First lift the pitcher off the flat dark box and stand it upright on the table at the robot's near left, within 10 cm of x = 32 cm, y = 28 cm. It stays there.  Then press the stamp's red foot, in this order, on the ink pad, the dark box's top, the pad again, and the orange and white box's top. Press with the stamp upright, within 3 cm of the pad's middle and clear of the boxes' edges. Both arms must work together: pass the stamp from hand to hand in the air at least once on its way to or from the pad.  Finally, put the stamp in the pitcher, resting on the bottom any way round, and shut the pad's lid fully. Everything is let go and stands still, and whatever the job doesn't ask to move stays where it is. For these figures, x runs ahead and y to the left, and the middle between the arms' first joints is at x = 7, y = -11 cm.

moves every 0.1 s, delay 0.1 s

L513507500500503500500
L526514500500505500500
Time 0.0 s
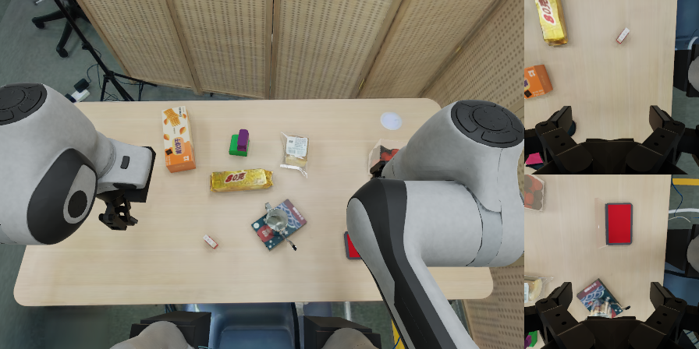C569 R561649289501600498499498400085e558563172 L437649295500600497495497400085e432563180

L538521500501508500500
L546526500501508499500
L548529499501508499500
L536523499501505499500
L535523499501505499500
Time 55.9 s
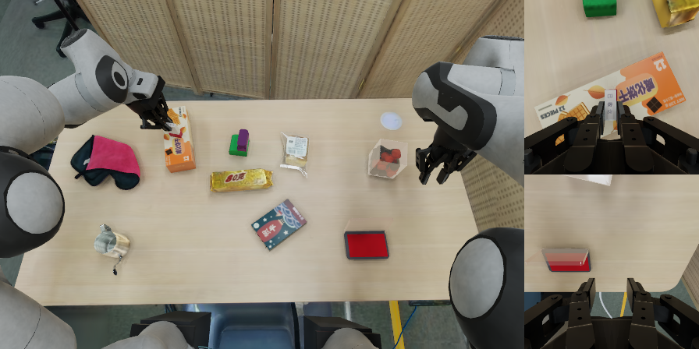C569 R612673315501588453600500501036e570565245 L430696371532594493479500402013e418581270

L498521506
L498521506
L498521506
L498521506
L498521506
L498521506
L498521506
L498521506
L498521506
L498508505
L498494504
L498479502
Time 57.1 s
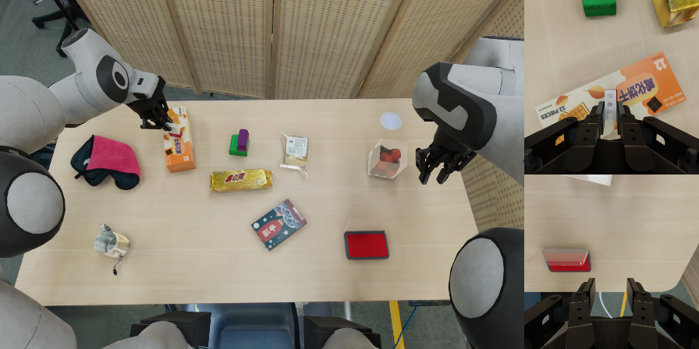C569 R612673315501588453600500501036e570565245 L430696372532595493479500402013e418580270

L498466499
L499455495
L495458480
L490466467
L487477457498498502490
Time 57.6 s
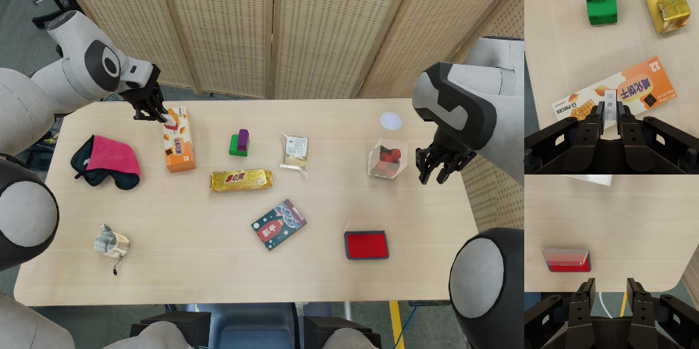C569 R612673315501588453600500501036e570565245 L429684372530595494477502403013e419576266

L484489447498498502490
L484497442
L484501440500499501490
L489503454
L488503456502498502490
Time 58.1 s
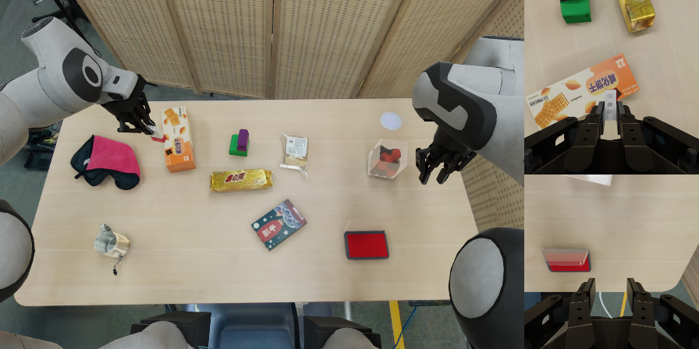C569 R612673315501588453600500501036e570565245 L423680357528596492477499403013e421568255

L488503455502498502490
L486503451502499502490
L489502460
L488501458502498502490
L487501457502498502490
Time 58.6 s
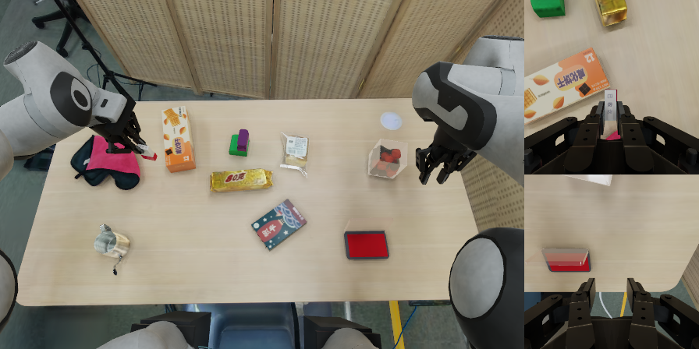C569 R612673315501588453600500501036e570565245 L418681343526596492477498403013e424562245

L486501452502498503490
L489501462502499502490
R492505498500500500464 L488501460503499502490
R484511496500500500464 L487501458503499502490
R476516493500500500467 L485502453503499502490
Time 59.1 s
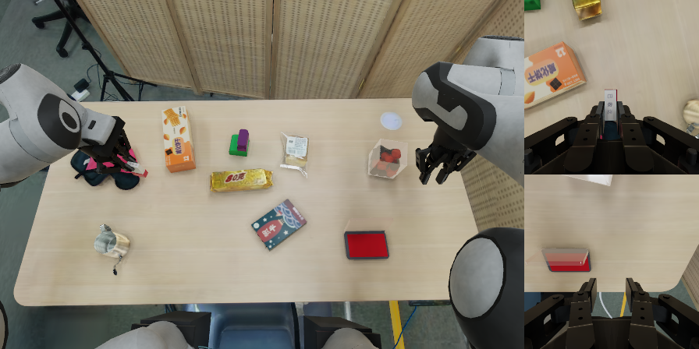C569 R611673315501588453600500501029e570565245 L413681330525597493477498403013e427559236

R478514493500500500475 L489501462502498502490
R472518490500500500484 L489500462502498502490
R466521488500501499493 L488500461503498503490
R460525486 L486501457503499503490
R465521487 L488501463503499503490
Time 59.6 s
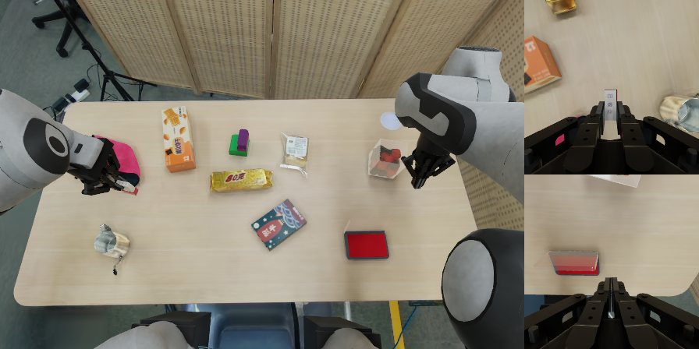C569 R603679314501588452600501502001e568565245 L408682316523597493478498403013e431556228

R463521485 L488501461503499503490
R463521485 L487501460503499503490
R460524483502500500499 L485501456502499503490
R466519484 L487501463502499503490
R471524484 L486501462502499503490
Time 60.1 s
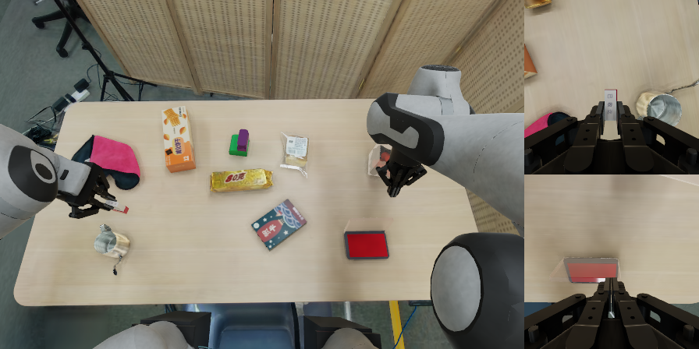C569 R591689311501588452600501503001e566565246 L403683303522597494478499402013e435555219

R477526485 L486501463502500504490
R480528485 L486501463502500504490
R483527486 L486501466502500505490
R486523489 L489501473502500505490
R489520491 L490500477501500504490
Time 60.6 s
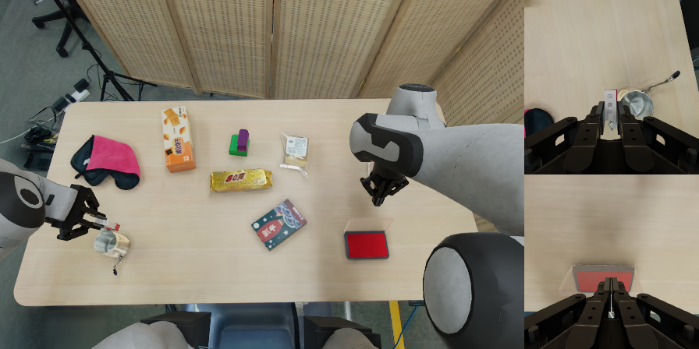C569 R584698307501588453600501504001e565565247 L399683291521598495479500402013e439555211

R492517493 L492500481501500504490
R493515494 L492501483501500504490
R493513494 L492501485501500504490
R494512494 L492501486501500503490
R494512494 L492501486500500503490
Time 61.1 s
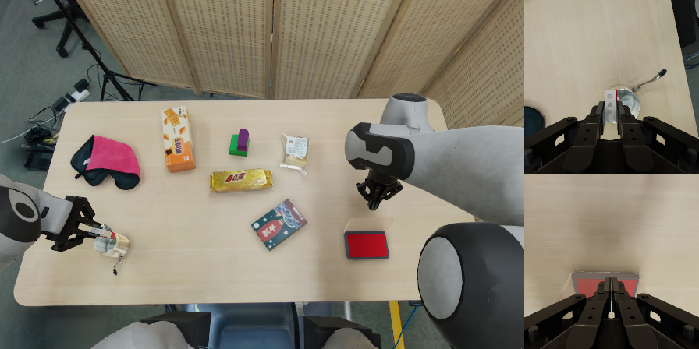C569 R583704306501588453600501504001e565567249 L397683286520598496479500402013e442556207

R494512494 L492501487500500503490
R494510495 L493501488500500503490
R494507495 L494500490500500503490
R494504496 L495500492500500503490
R494502496 L495500494500500503490
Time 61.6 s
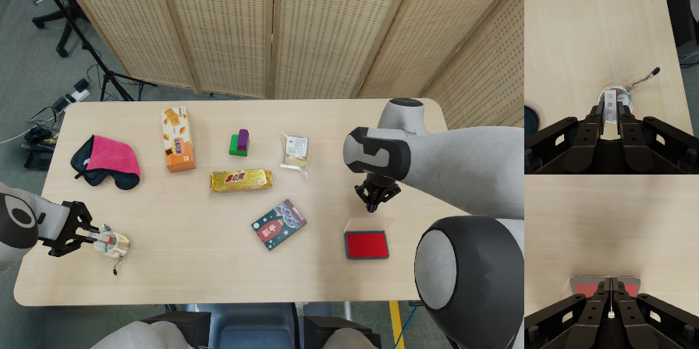C569 R583707305501588452600500504001e565568251 L396684283520598496479500402013e442556206

R494502496 L496500495
R494501496 L496500495
R494501496 L496500496
R496500496 L497500497
R498499497
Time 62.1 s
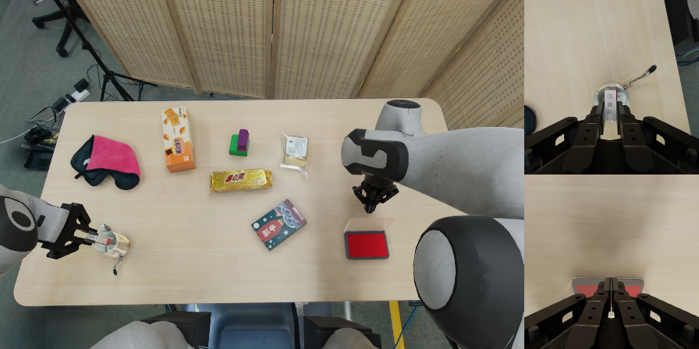C569 R582708305501588453600500503001e565568251 L395684282518598496479500402013e443556205

R500497498
R501496499
R502496500
R501497500
hold
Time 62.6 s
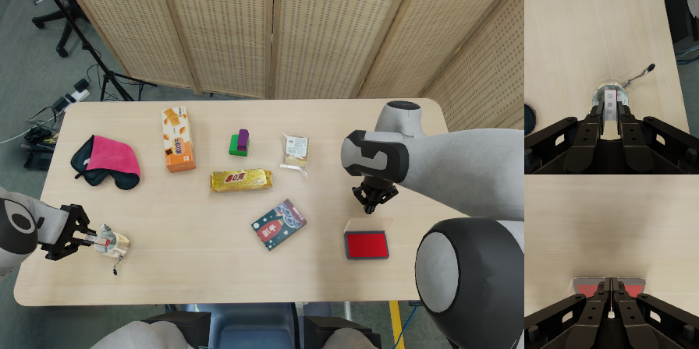C569 R582708305501588453600500502001e565567251 L395683282517598496479500402013e444556204

hold
hold
hold
hold
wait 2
L498506501
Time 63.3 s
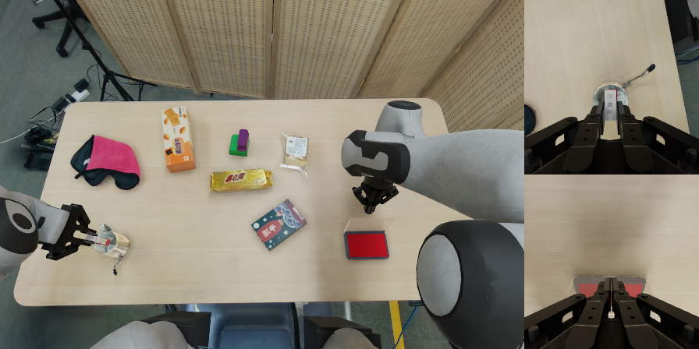C569 R582707304501588453600500502001e565567250 L395683282517598496479500402013e444556204

L497512502
L497518502
L498522501
L499528500
L499532501
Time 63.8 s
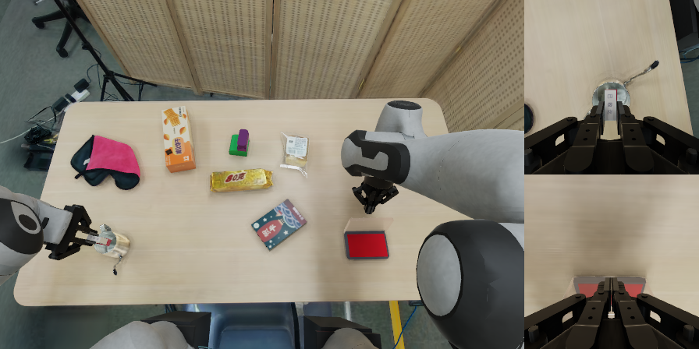C569 R582707304501588453600500502001e565567250 L394687282516599496480500402013e441556207

R501496489 L499536501
R501492478 L500539501
R501489466 L501536502
R502486458 L502532503501502498490
R503489454 L503522504501502497490
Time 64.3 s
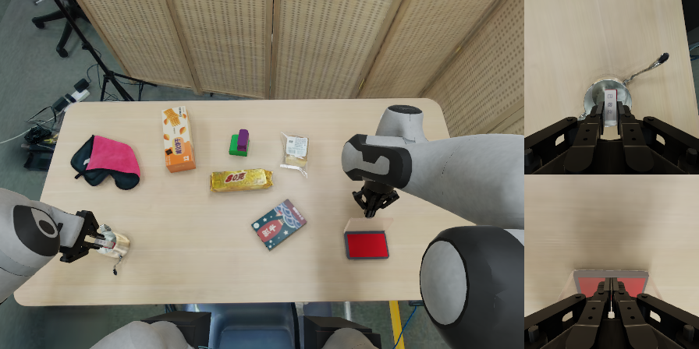C569 R581707299500588452600501502001e565566248 L393699282515599495481498402013e434555216

R505493453 L503513504501502497490
R506503454 L503506504501502497490
R505511456502498499499 L503502505502502498490
R505519461 L502500506502502498514
R505525466 L503501505502502498509
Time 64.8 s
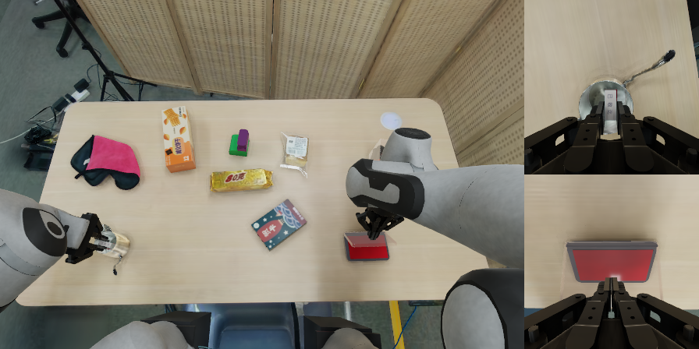C569 R581707284499587452600501501001e565561239 L393703281515599495480498402013e431556221

R505523477 L502501504501501498509
R505520485 L501501503501501499507
R506516493 L500501502
R506514497
R507514498 L499490500
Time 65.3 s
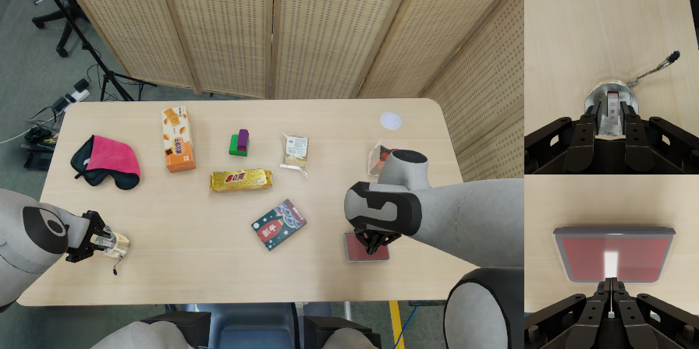C569 R581714276499588453600502501001e565561239 L394703283517599496478500402022e431556221

R507514499 L499479500
R507512499 L500467499
R507509499 L501457498
R507506500 L501452495
R507506500 L501450493
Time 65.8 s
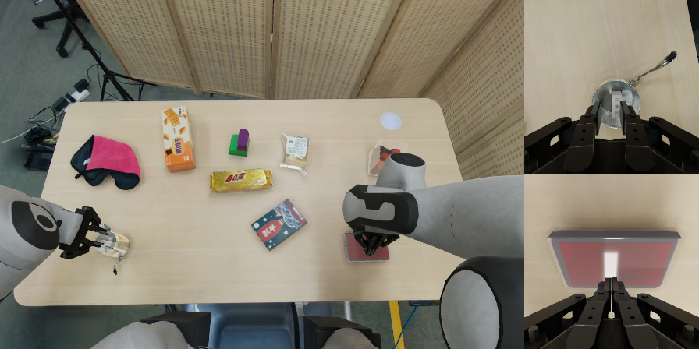C569 R581716276499588453600502501001e566562241 L393697285518598497478501402022e434555217

R507493501 L500447491498499502540
R507480501 L499444489498498502540
R506465505500499498540 L498451489497498503540
R505452508500499499540 L497459488497497503540
R504445511500499499540 L497469487497497503540
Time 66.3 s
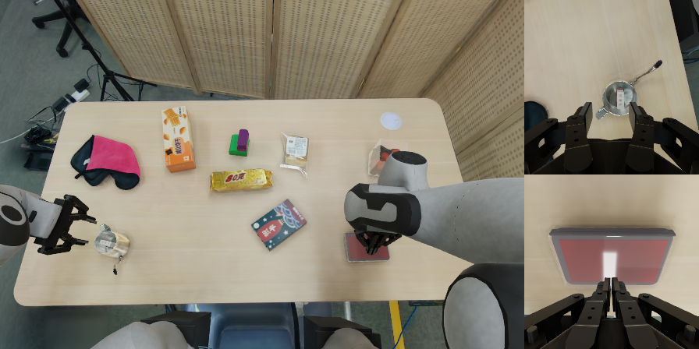C569 R582713276500588453600501502008e566561238 L394679286519598499476503403046e442556205

R503444514500499499540 L497480487496497503535
R501449514500499499540 L497489487496497503527
R500457513500499499540 L497494487496497503519
R498465511499499499540 L497496487496497503510
R497473508499499500540 L497496487496497503500
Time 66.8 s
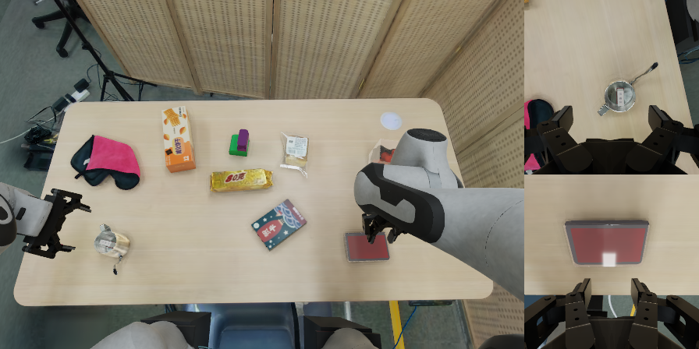C569 R583696282501589454600500501053e564557227 L394674286519598499477504403085e446557200

R496477506498499500532 L497496487496497503500
R496480505498499500524 L497496489497498502500
R495482505498499500516 L499497493
R495483505498499500508 L500499496
R495483505 L501501498
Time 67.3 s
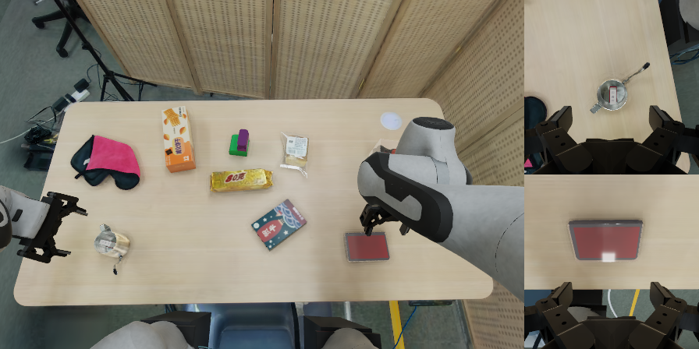C569 R584692284501589454600500501085e564557224 L393673283518598497479500402084e447557199

R495483504 L501502499
R495483504 L501503500
R494486503 L501502500
R494488502
R494490500
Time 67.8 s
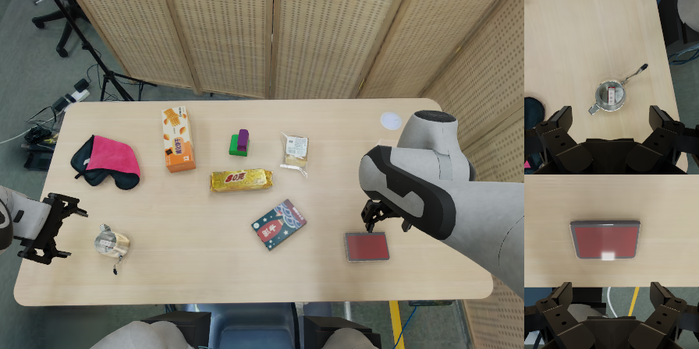C569 R584689286501589454600499502085e563557224 L394673282517598496479500402084e447558199

R494491500
R494491499
R494491499
R495492500
R496495501
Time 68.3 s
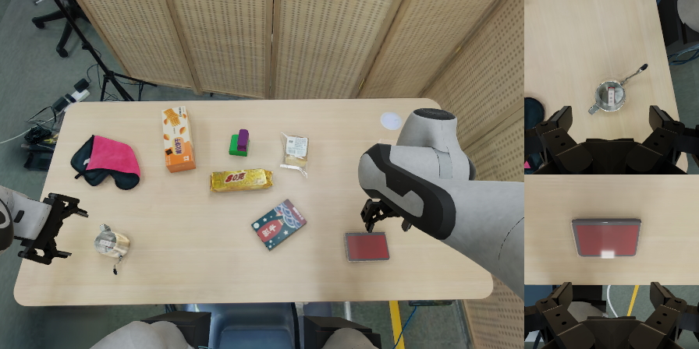C569 R583688286502588453600499502085e563557223 L394673282517598496479500402084e447558199

R497497500
R499500500
hold
hold
hold
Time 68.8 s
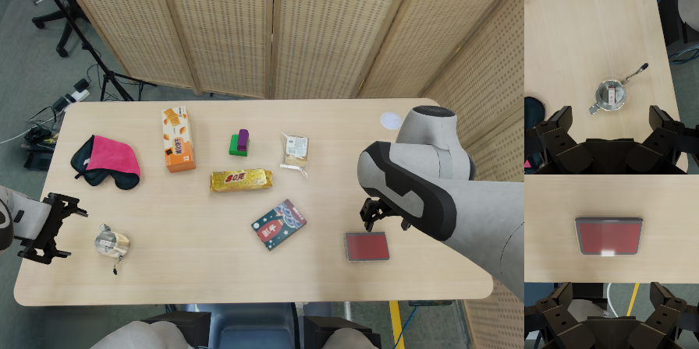C569 R582686286501588453600500503085e563557222 L394673282517598496479500402084e447558199

hold
hold
hold
hold
hold
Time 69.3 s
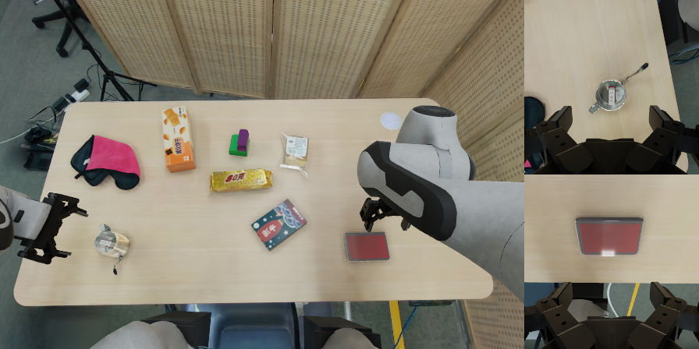C569 R582686286501588453600500503085e563557222 L394673282517598496479500402084e447558199

hold
hold
hold
hold
hold
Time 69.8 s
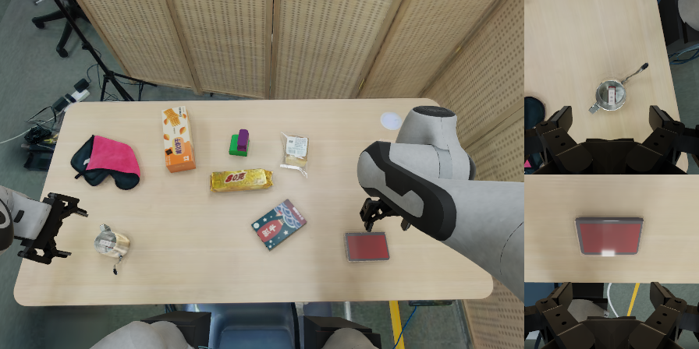C569 R582686286501588453600500502085e563557223 L394673282517598496479500402084e447558199

hold
hold
hold
hold
hold
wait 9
done
